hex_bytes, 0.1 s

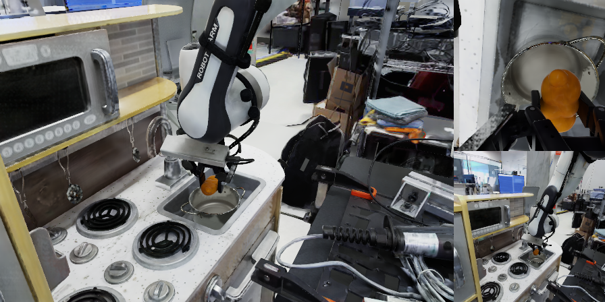R -37 449 672, 4 99 14, -94 -1 34, 40. Camera 488, 0 47 88, 100 0 0

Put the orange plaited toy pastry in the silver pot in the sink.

8037FD862800800800FFD
